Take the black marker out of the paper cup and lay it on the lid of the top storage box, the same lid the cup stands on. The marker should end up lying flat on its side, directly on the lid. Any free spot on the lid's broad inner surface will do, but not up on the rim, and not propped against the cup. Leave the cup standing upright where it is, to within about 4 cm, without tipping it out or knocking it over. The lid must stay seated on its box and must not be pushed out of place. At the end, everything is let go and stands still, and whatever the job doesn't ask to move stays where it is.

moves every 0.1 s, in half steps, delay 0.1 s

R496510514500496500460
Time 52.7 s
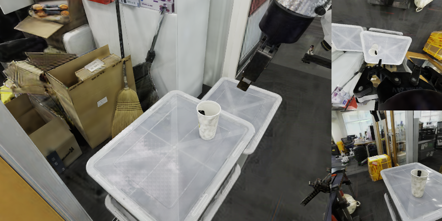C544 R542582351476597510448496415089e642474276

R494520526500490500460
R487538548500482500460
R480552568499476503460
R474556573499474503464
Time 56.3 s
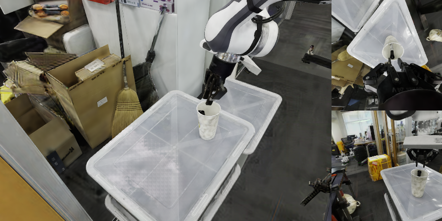C544 R530639399474596490518495402031e595504325

R496500502
hold
hold
hold
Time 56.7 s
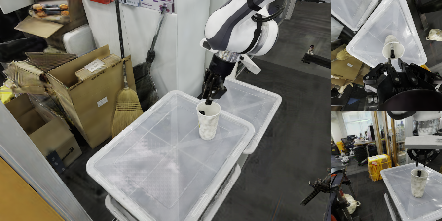C544 R530639399473596489519495402031e595505326

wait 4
R501512497500502500500
R498524496498504501500
R498544496497504499500
R496556497497506499500
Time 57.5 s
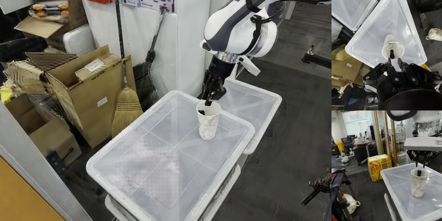C544 R530641398472595488519493402031e594506326

R496548502
R497546506
R496540509
R496536509
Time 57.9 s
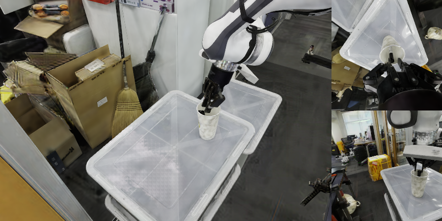C544 R530648397473595486517490402031e593509329

R496532509
R496528509
R495524507
R495522507
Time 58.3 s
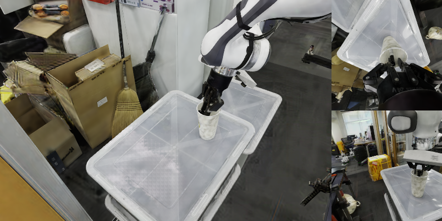C544 R529652397473595486517490402031e592512330

R495522507
R498522508
R498518508
R499512510
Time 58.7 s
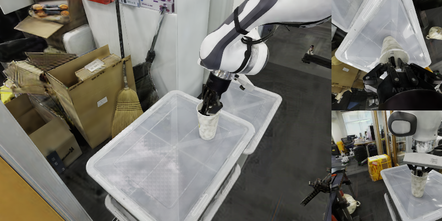C544 R529655396473595486517490402031e591514331

R499506510
R499502510
R500502509
R499502507
